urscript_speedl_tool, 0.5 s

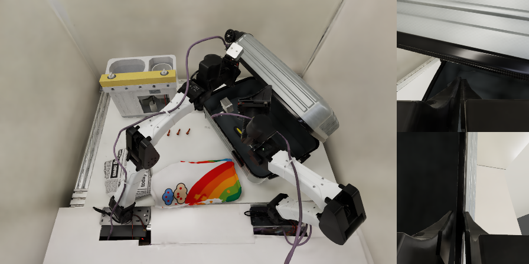R 220 555 510, 20 -16 97, -27 -96 -10, 13. L 141 595 647, 69 12 71, 72 -1 -70, 0. Camera 949, -2 85 53, 100 2 0

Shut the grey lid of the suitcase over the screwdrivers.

speedl(in_tool([-0.003, -0.001, -0.001, -0.01, -0.01, 0.05]), a=5) # right
rq_move(239) # right
speedl(in_tool([0.001, 0.001, -0.001, 0.00, 0.00, 0.00]), a=5) # left
rq_move(255) # left
